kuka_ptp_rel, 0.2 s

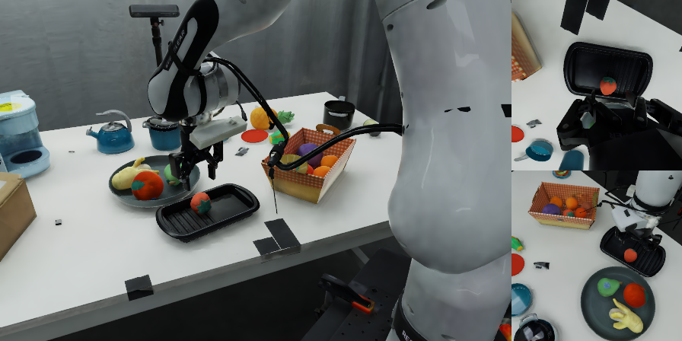R joints -12 30 0 -113 0 143 -5, 599 -123 90, -1 0 -100, 10 99 0, 73. Camera -34 416 602, 56 -66 -50, -77 -64 0

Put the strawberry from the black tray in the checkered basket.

PTP_REL {A1 -0.18, A2 -0.03, A3 0.18, A4 -0.07, A5 -0.11, A6 0.03, A7 0.05}
GRIP(73.1)
